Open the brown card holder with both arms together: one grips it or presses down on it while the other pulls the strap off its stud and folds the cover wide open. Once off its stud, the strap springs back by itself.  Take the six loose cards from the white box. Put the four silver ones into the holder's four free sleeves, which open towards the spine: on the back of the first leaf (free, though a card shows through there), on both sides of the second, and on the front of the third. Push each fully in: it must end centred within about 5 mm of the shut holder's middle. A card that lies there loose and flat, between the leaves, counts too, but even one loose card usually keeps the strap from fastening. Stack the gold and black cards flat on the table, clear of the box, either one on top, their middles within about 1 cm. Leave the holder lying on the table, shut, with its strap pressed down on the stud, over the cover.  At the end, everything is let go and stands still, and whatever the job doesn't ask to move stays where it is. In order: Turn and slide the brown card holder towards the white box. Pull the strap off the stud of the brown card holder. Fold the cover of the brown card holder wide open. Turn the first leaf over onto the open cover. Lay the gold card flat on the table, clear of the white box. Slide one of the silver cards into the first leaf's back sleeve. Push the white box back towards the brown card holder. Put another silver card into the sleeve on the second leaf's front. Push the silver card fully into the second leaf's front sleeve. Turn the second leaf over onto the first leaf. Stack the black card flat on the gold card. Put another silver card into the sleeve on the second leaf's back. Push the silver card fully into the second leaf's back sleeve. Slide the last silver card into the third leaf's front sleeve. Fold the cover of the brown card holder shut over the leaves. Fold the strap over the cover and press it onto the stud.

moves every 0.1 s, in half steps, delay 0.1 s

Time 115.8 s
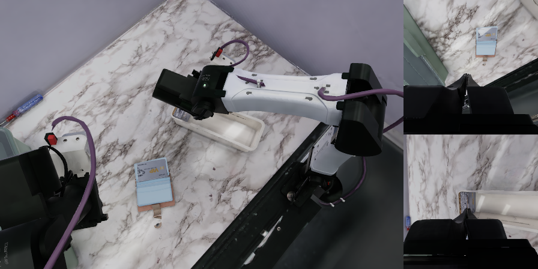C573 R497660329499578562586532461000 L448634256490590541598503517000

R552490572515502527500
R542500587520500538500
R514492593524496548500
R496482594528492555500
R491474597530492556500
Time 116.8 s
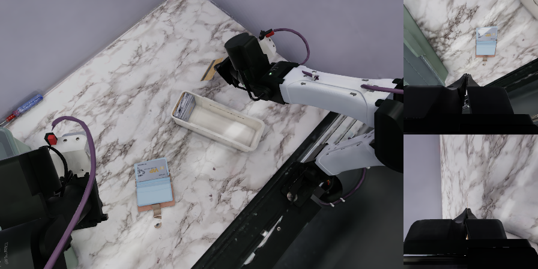C573 R516664359474560576561571465000 L448634256490590541598503517000

R465516543523488534500
R472536538519490526500
R480548529513494520500
R481530523514496517500
R476514518516496517500
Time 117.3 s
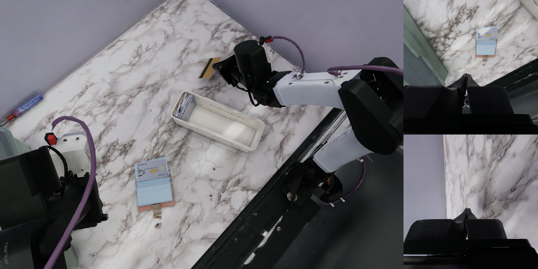C573 R514674364466554577556577470000 L448634256490590541598503517000

R479512515514496515500
R482512512513496513500
R484506510511496512500
R488502509511498510500
R489500507508498508500
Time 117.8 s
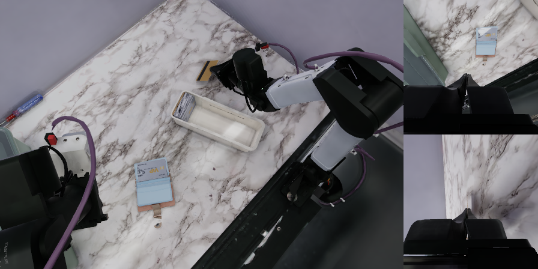C573 R512680365464551578553580473000 L448634256490590541598503517000

R491502506508498508500
R493504504508498506500
R493508504506498507500
R493506504505498505500
R493500504506498507500
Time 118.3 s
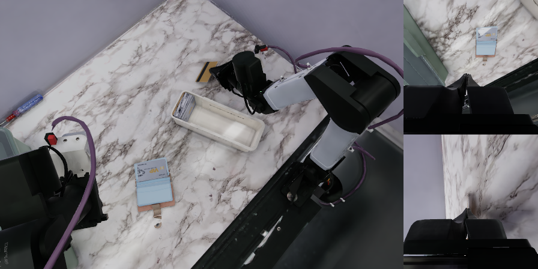C573 R512682365463549579552581474000 L448634256490590541598503517000

R493498504505498505500
R494498501505498505500
R494496501503498505500
R494496501503498505500
R496498501
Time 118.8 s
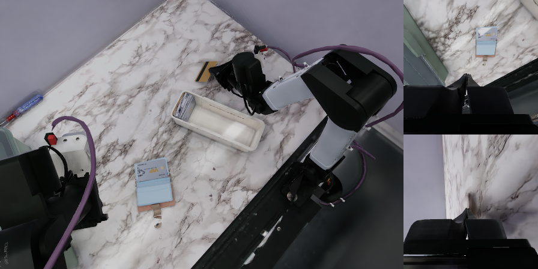C573 R511683366463548579551582475000 L448634256490590541598503517000

R496498501
R498496500
R499496502
hold
hold
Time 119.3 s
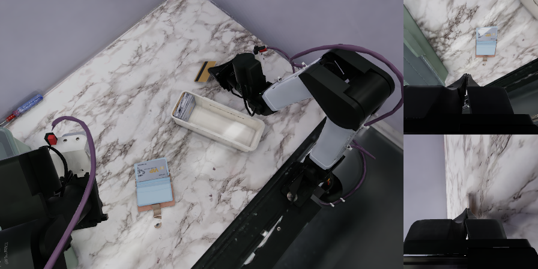C573 R511682366461546580550583476000 L448634256490590541598503517000

hold
hold
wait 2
R500502500500500498530
R500502498500500498530
R500502500500500498526
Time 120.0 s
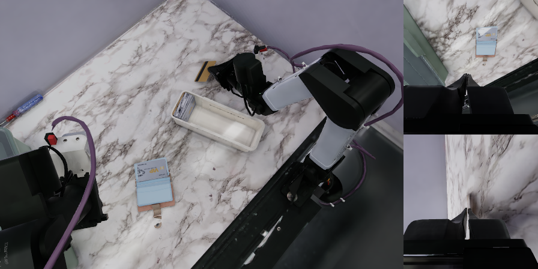C573 R511682366461546580550583476016 L448634256490590541598503517000

hold
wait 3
R507500496
R515502492
R526498488
R535494483
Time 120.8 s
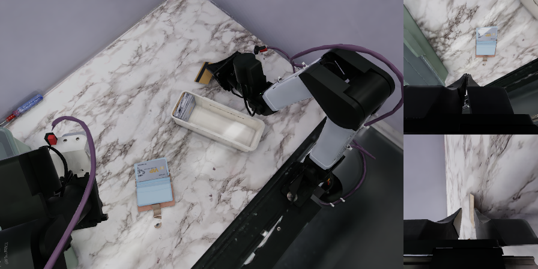C573 R512683365461547579551583476030 L448634256490590541598503517000

R530442487
R520392491
R484374461483488490470
R454384429461480476470
R430420400439470459480
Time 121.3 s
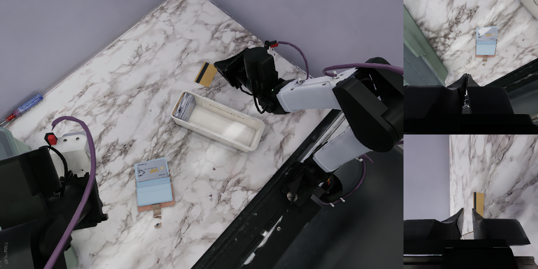C573 R514666364462548579552582475000 L448634256490590541598503517000

R429464369421466447500
R447530348406468436500
R458562342401468429500
R460584337401470429500
R468590335403470431500
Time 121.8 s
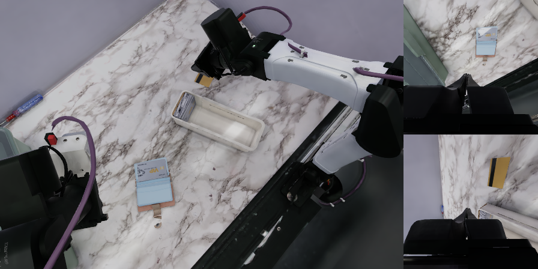C573 R494660347465583544578552464000 L448634256490590541598503517000

R498576371428482449500
R515552410453492466500
R530526445475502481500
R521508468486504491500
R515504478490504494500
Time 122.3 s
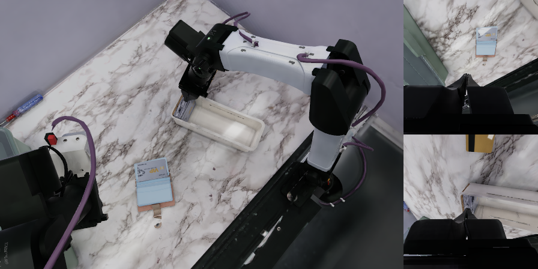C573 R492670333481597517589524462000 L448634256490590541598503517000

R514504480491504496500
R514504480493504496500
R512504481493504496500
R512502483493504496500
R510500483493506496500
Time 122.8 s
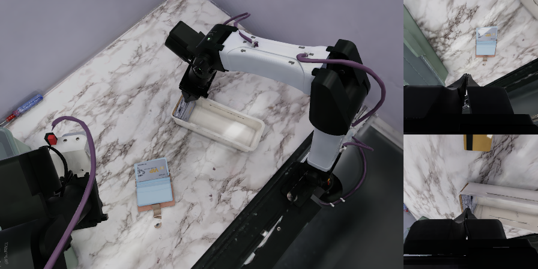C573 R492671332481597516589523462000 L448634256490590541598503517000

R511500485493504498500
R507500488495504497500
R504498491
R501494496
R498492499
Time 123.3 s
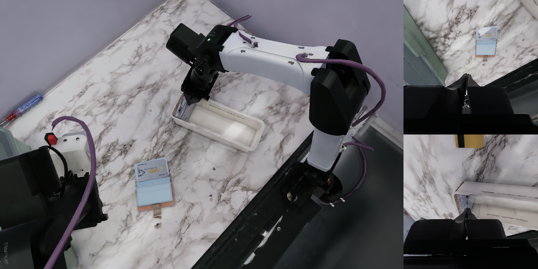C573 R494672330484598513589520459000 L448634256490590541598503517000

R496492499
R496492499
R496492501
R497492503
R499494502
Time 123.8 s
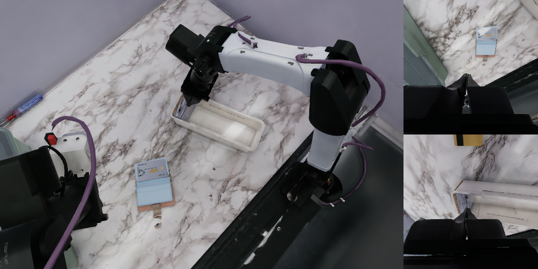C573 R494672330484598512589519459000 L448634256490590541598503517000

R499494502
R499494502
R499496502
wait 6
R496508501
R494514501
R492520500
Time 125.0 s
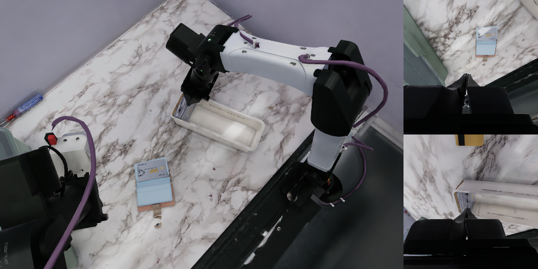C573 R494671330483598513589521459000 L448634256490590541598503517000

R491524498
R495530497
R499536496
R501536498
R501532498
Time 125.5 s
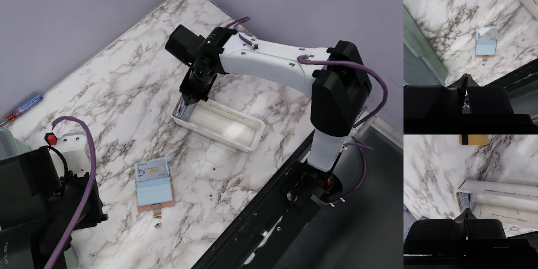C573 R492672330482597514589523460000 L448634256490590541598503517000

R500528498
R500526500
R501526498
R503526497
R503526497
R503526497
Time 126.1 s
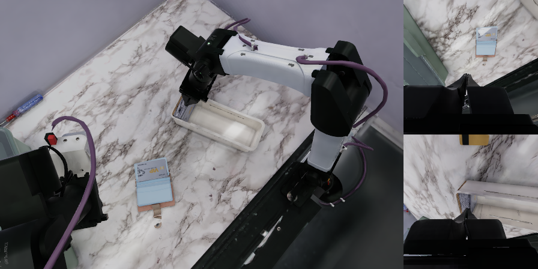C573 R492672330481597514588523460000 L448634256490590541598503517000

R501522498
R502514500
hold
hold
hold
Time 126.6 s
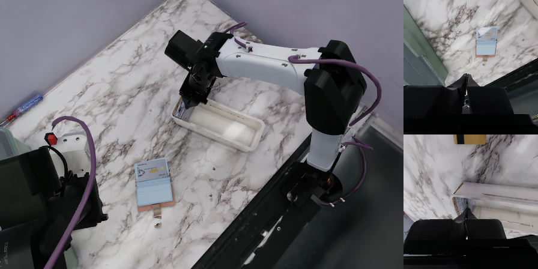C573 R492676330483598513589521459000 L448634256490590541598503517000

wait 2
R502502500
R504504499
R504504499
R504504499
R504504499
R504504499
R504504499
R504504499
R504504499
R504504499
R510504498
R515504494
R522504490
R530506489
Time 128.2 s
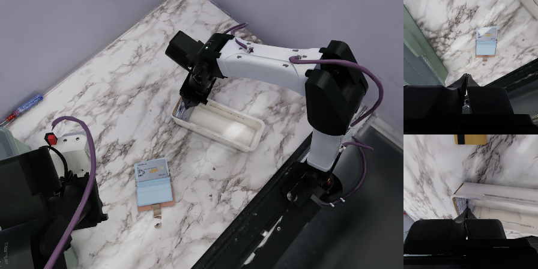C573 R492676330482597514589522459000 L448634256490590541598503517000

R536506485
R539506484
R543506483496498493500
R545508483496498493500
R543508481496498493500
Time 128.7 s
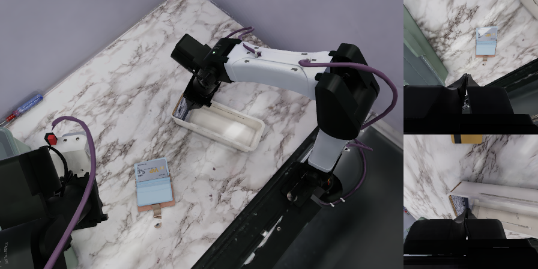C573 R494676328480597515588525459000 L448634256490590541598503517000

R541508482496498493500
R534506488496498493500
R529502491497498495500
R520488497497498495500
R513478501
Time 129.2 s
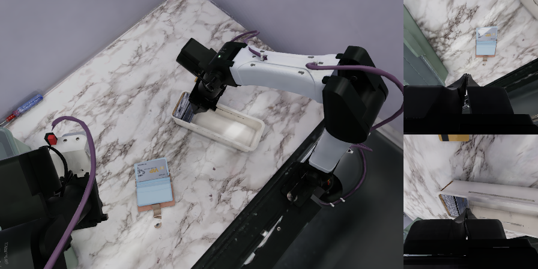C573 R498677325482597514588522459000 L448634256490590541598503517000

R505464503
R496450509
R493454512516502496522
R498470509531506491522
R507486504542512486520
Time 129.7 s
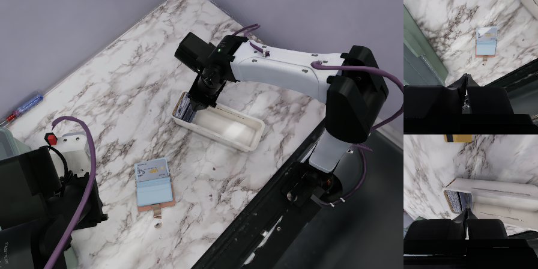C573 R498673326483597516589522459011 L448634256490590541598503517000

R505484503550514486500
R507480511554518487500
R504472524559522490500
R505470528562522491500
R507472527564522491500
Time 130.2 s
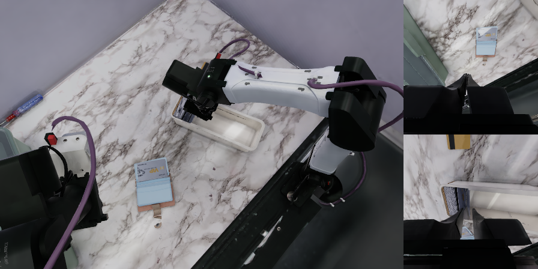C573 R498674324496591540589522461022 L448634256490590541598503517000

R509472527548518495500
R509474529534514498500
R509478529520512499500
R510484522515508501500
R509486518510506500500
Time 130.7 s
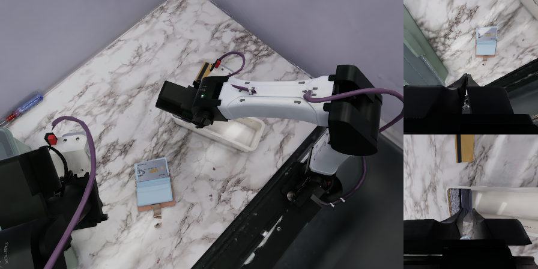C573 R498672325501581558588527461022 L448634256490590541598503517000

R508488517508504500500
R507488513506504499500
R506490507
R503492503
R502492501
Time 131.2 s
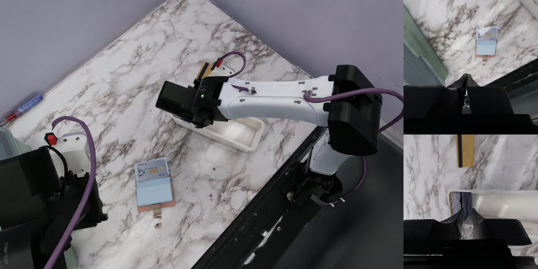C573 R499671327503579561587528460022 L448634256490590541598503517000

R500494500
R500494500
R498494500
R498494500
R498494499
R498494500
R496494501
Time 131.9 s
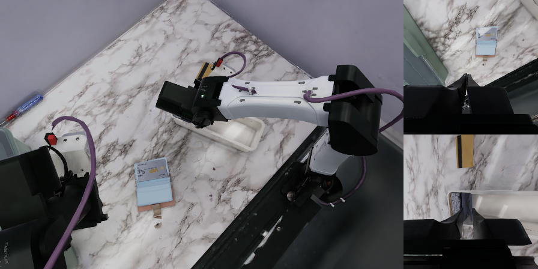C573 R499671327503579561587528460022 L448634256490590541598503517000

R496494501
R496496501
hold
hold
hold
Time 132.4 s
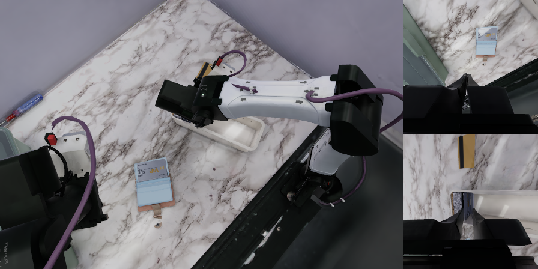C573 R498670327502579562587529460022 L448634256490590541598503517000

R512510497500500500509
R523518494498500500508
R523530494498500500506
R521542495
R507548496
R499550496
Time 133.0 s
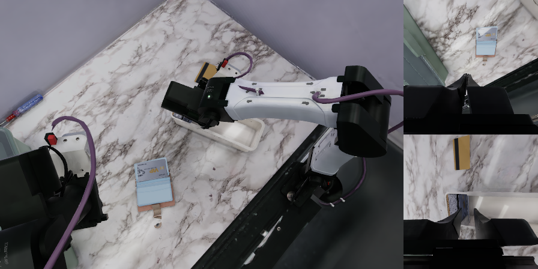C573 R502671327503579562587529459030 L448634256490590541598503517000

R497544497
R494538499
R490536500
R490536500497498495500
R488536501497498495492
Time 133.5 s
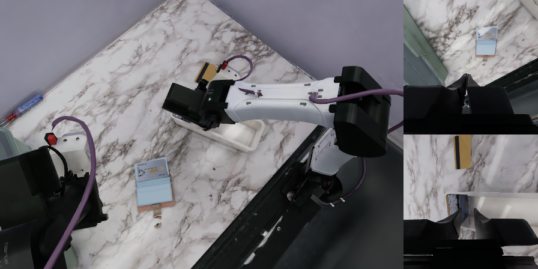C573 R501673327501578562586531460030 L448634256490590541598503517000

R483530504497498495492
R481524505497498497487
R481522505498498499493
R490524502497498497480
R494526499497498497484
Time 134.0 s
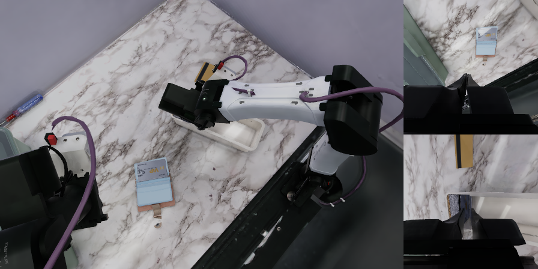C573 R499674328502578562586530459013 L448634256490590541598503517000

R494526499497498497491
R494526499
R494526499
R496522499
R498514499
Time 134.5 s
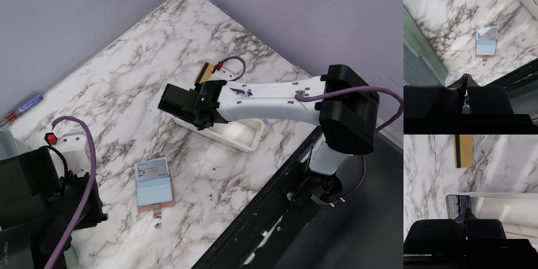C573 R498676328502579562586529459000 L448634256490590541598503517000

R500506498
R499502496
R501502496
R503502495
R503502497
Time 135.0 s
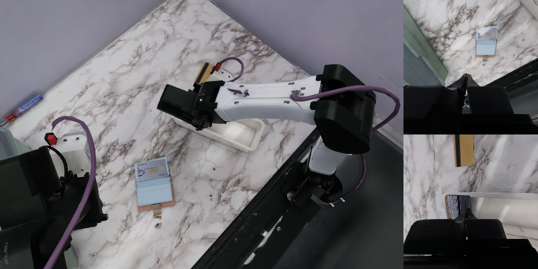C573 R498677328502579562587529460000 L448634256490590541598503517000

R503502497
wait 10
R502490500
R500480500
R498470500
R494458501
R496452501
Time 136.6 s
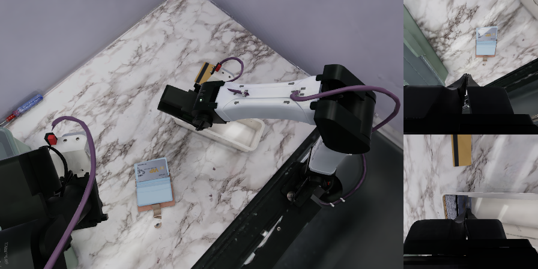C573 R499677328503579561587527460000 L448634256490590541598503517000

R498450500
R501456498503500505500
R505460497504500507500
R505466497504500507528
R508474498504500507528
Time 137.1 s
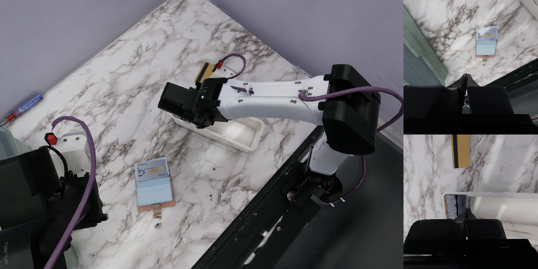C573 R500674327504580561588526459002 L448634256490590541598503517000

R510488498501500504525
R508498498
R500504500
R498506499
R494506499503500505500
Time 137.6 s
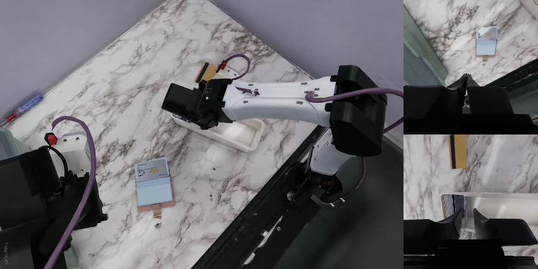C573 R503674326505580560588525459028 L448634256490590541598503517000

R488506503504500507500
R486508503504500507500
R485510506504500507500
R487506505503500505500
R489504505
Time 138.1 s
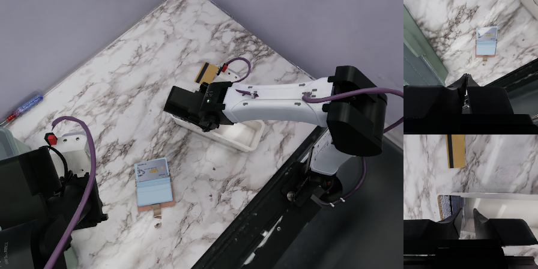C573 R503676326504580560588526459028 L448634256490590541598503517000

R489502505
R491502504
R491502504
R493502504
R493502504
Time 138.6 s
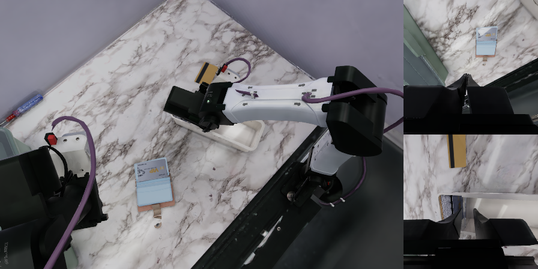C573 R502676326503579561587527460028 L448634256490590541598503517000

R495500503
R497500503
hold
hold
hold
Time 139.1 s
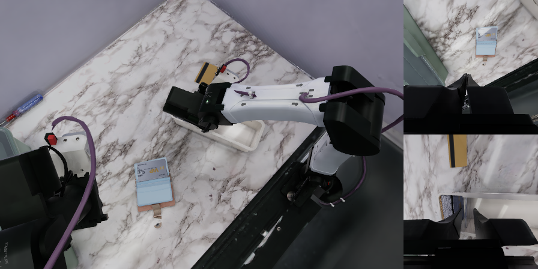C573 R502677327503579561587528460028 L448634256490590541598503517000

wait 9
R497498503
R493498504
R489498505500500502493
R483496506500500502493
R483496508500500502489
R482494509500500502493
R487496507500500502495
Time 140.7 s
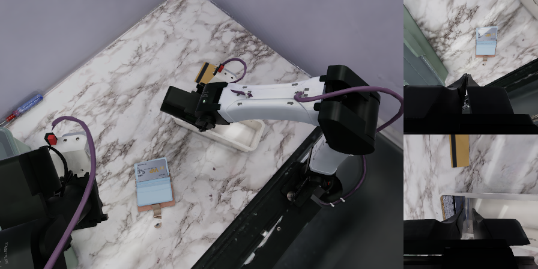C573 R500678327503579561587528460017 L448634256490590541598503517000

R493496504
R497494503500500502485
R497494503499500502485
R497494503500500502491
hold
